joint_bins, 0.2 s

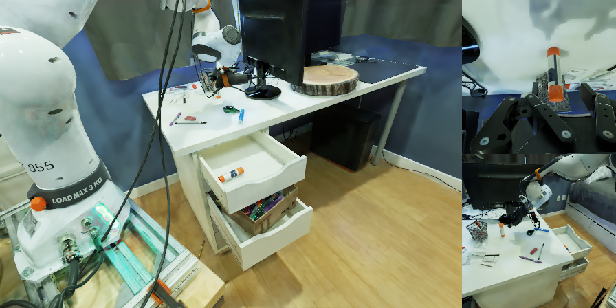R joints 8 49 15 -88 73 158 -109, 739 320 100, 37 65 -66, -87 50 1, 62. Camera -33 -487 432, 58 59 -57, 66 -74 -9

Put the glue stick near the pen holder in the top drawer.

136 143 125 146 124 129 134 177
